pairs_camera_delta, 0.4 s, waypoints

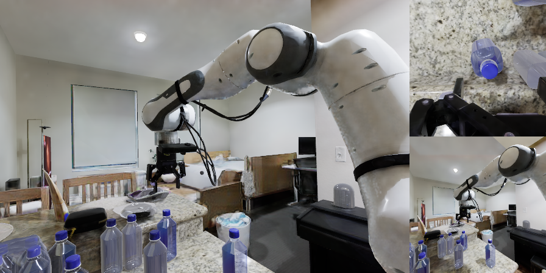R -141 202 750, 2 100 -2, -82 1 -58, 87. Camera 448, -2 -100 1

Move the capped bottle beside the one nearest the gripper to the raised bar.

position x=+0 y=+1 z=+1 rotation rx=-0.1 ry=-0.6 rz=+0.1 grip=+1
